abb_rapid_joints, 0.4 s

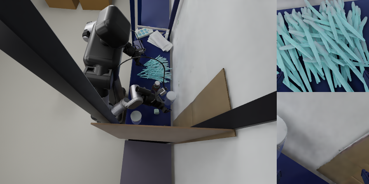R joints -4 -26 2 -143 -14 80 -105, 420 -237 238, 81 10 -57, 41 -80 44, 103. L joints 50 18 -12 -142 10 28 93, 239 217 113, 80 -13 -58, -15 -99 0, 103. Camera 235 -549 1176, -3 39 -92, 100 8 0
T_ROB_R: MoveAbsJ [-4.1,-25.5,2.3,-143.1,-13.5,80.4,-104.7], vmax, fine, tool0;
T_ROB_R: g_MoveTo 103.4;
T_ROB_L: MoveAbsJ [50.3,17.9,-12.4,-141.7,9.9,28.0,92.6], vmax, fine, tool0;
T_ROB_L: g_MoveTo 103.4;

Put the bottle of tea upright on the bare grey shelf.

T_ROB_R: MoveAbsJ [21.9,-27.0,11.8,-145.0,-14.0,46.7,-110.7], vmax, fine, tool0;
